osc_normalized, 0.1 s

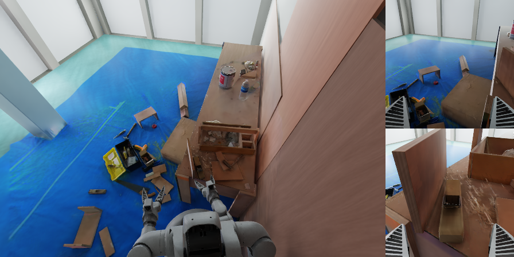R 431 -76 67, 85 19 -50, 22 -98 0, 119. L 336 264 208, 93 2 -36, 2 -100 1, 119. Camera -86 28 1313, 63 -4 -77, -9 -100 -2

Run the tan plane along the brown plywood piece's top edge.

[-0.001, 0.004, 0.004, 0.005, 0.000, -0.003, -0.98, 0.000, 0.000, 0.000, 0.000, 0.000, 0.000, -0.98]
